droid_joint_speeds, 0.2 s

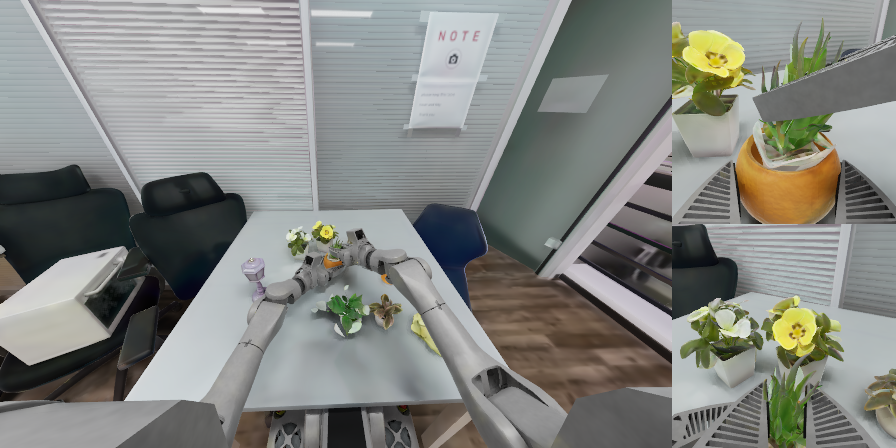R joints -62 -7 -18 -103 4 -43 16, 528 20 106, 76 49 -43, 54 -84 -2, 36. L joints 70 3 9 -88 5 16 -24, 516 28 34, 80 -49 -34, -52 -85 0, 97. Base. Camera -117 25 632, 85 -1 -53, -2 -100 0

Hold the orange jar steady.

[-0.02, 0.00, -0.01, 0.07, 0.00, 0.09, 0.00, 0.79, 0.00, 0.00, 0.00, 0.00, 0.00, 0.00, 0.00, 0.26, 0.000, 0.000, 0.00]
